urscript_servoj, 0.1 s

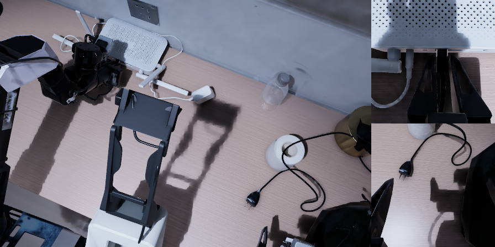R joints -1 0 -4 9 -1 -1, 131 -335 184, 80 -2 -60, -1 -100 3, 101. L joints -14 113 -46 -53 8 3, 462 233 27, 70 -9 -71, -10 -99 3, 13. Camera 72 -117 1007, 28 9 -96, 32 -95 0
servoj([-0.0243, -0.0083, -0.0637, 0.1502, -0.0095, -0.0215]) # right
rq_move(0) # right
servoj([-0.2500, 1.9681, -0.8105, -0.9292, 0.1459, 0.0506]) # left
rq_move(222) # left

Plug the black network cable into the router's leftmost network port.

servoj([-0.2502, 1.9695, -0.8076, -0.9424, 0.1460, 0.0530]) # left
rq_move(190) # left
